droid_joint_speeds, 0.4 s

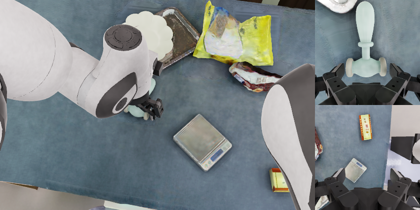R joints 0 -40 -1 -153 0 112 45, 327 -251 314, -2 1 -100, -100 0 2, 85. L joints -7 24 -13 -136 9 159 -57, 463 64 23, -1 -3 -100, -26 -96 3, 85. Camera 110 -41 859, 41 6 -91, 14 -99 0

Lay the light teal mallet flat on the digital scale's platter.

[0.00, 0.00, 0.00, 0.00, 0.00, 0.00, 0.00, 0.00, 0.00, 0.00, 0.00, 0.00, 0.01, 0.01, 0.01, 0.47]
